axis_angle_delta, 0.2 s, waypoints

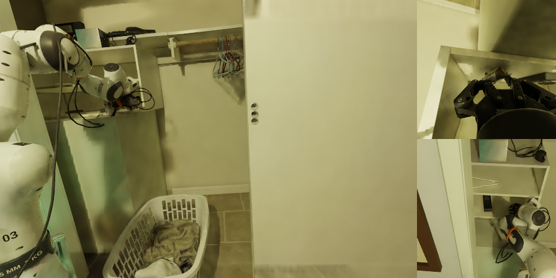R 601 -578 842, 67 -46 -58, 57 82 1, 51. Camera -593 -81 867, 70 -68 -23, -71 -70 -9

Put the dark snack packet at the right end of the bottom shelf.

position: -0.2 0.2 0.0; rotation: 0.12 0.85 0.51 0.2; gripper: 5.3
